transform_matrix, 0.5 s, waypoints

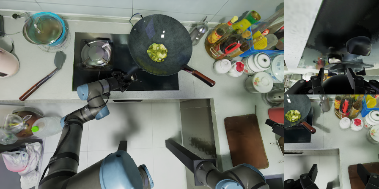R 377 -361 415, 47 0 -88, 0 -100 0, 88. L 642 231 59, 40 -70 -59, 87 50 0, 56. Camera 421 221 848, 14 -10 -98, -2 -99 10
right matrix: 0.881 -0.002 0.473 0.377 -0.002 -1.000 0.000 -0.361 0.473 0.000 -0.881 0.415; gripper: 0.088
left matrix: -0.293 0.867 0.402 0.642 0.510 0.497 -0.702 0.231 -0.809 0.000 -0.588 0.059; gripper: 0.056

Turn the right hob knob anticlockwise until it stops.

left matrix: -0.292 0.867 0.403 0.651 0.511 0.498 -0.701 0.216 -0.808 0.001 -0.588 0.045
